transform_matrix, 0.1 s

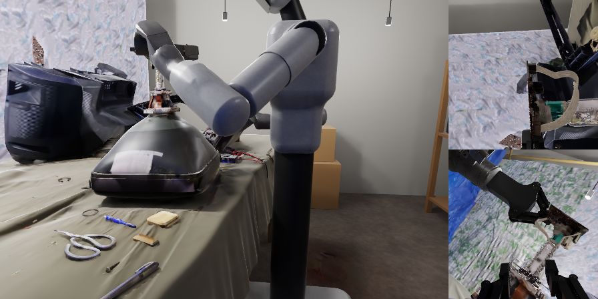R 322 -82 341, 59 61 53, 23 -75 62, 35. L 457 -20 449, 27 -96 -5, -2 4 -100, 2. Camera 102 1006 359, 12 -97 -21, -99 -12 0
right matrix: -0.776 0.226 0.589 0.322 0.244 -0.753 0.611 -0.082 0.581 0.618 0.529 0.341; gripper: 0.035
left matrix: -0.963 -0.024 0.267 0.457 -0.268 0.042 -0.962 -0.020 0.012 -0.999 -0.047 0.449; gripper: 0.002

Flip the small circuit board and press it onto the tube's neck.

right matrix: -0.776 0.227 0.589 0.322 0.244 -0.753 0.612 -0.082 0.582 0.618 0.528 0.340; gripper: 0.036
left matrix: -0.964 -0.031 0.265 0.456 -0.267 0.049 -0.963 -0.019 0.017 -0.998 -0.056 0.440; gripper: 0.000
